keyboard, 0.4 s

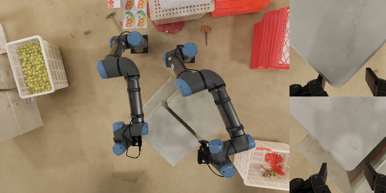R 279 1100 -495, -24 97 -1, -3 0 100, 60. L -184 1165 -432, 24 97 2, 3 1 -100, 64. Camera 1617, -11 99 -13, 99 11 0

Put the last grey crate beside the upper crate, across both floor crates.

L> d6 r1 s2 x1
